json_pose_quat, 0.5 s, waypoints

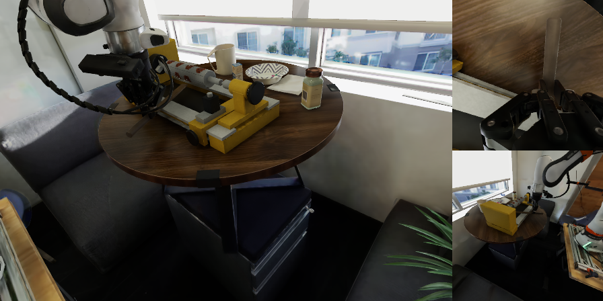R 493 0 62, -1 7 -100, -39 92 7, 19. Camera 218 -588 370, 54 59 -60, 67 -73 -11
{"arm": {"position": [0.493, 0.000, 0.062], "rotation": [0.001, -0.199, 0.979, 0.036], "gripper": 0.019}}

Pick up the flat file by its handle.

{"arm": {"position": [0.486, 0.027, 0.066], "rotation": [0.017, -0.005, 0.999, 0.044], "gripper": 0.000}}
